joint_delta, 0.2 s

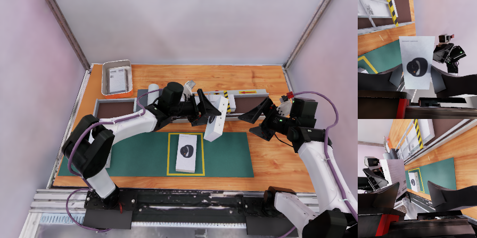R joints -5 59 44 -29 -36 39, 272 -212 185, 63 53 -57, -17 -62 -76, 85. L joints -39 98 60 16 32 -67, 293 -81 191, 28 -90 -32, -8 -36 93, 79. Camera -111 20 855, 50 4 -86, 5 -100 -2

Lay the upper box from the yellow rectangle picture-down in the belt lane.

R435526521583402571501 L513557479710589375488
